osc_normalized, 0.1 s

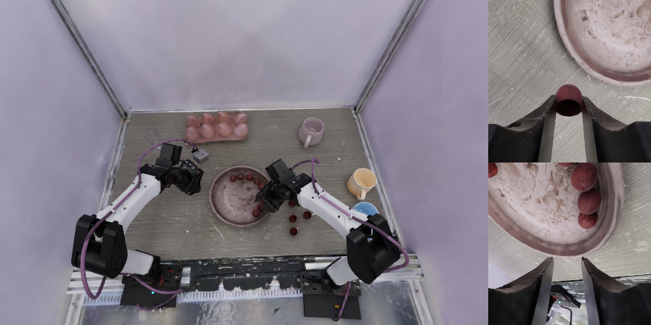R 251 -63 108, 26 29 -92, -59 -71 -39, 34. L 303 184 114, 37 -46 -81, -64 -76 14, 29. Camera -105 -13 1002, 50 2 -86, 5 -100 0

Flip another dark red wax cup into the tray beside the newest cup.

[0.007, -0.003, 0.040, 0.094, -0.024, 0.056, 0.25, -0.025, -0.055, 0.040, -0.072, -0.058, -0.035, 0.48]
